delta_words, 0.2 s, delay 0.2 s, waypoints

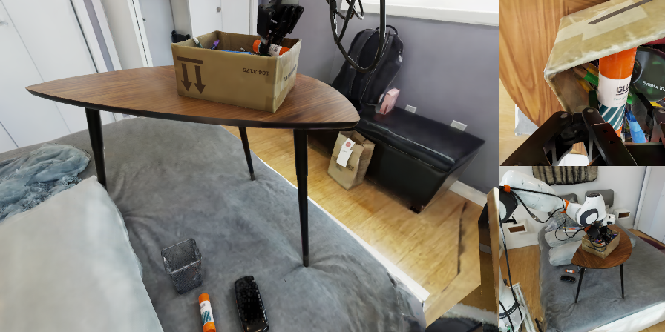R 52 115 616, -24 95 22, -66 0 -75, 34. Camera 204, 1 61 79, 100 -2 0

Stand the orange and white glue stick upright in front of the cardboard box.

R left 2 down 4 away 3 ccw 1 tipleft 1 close 34
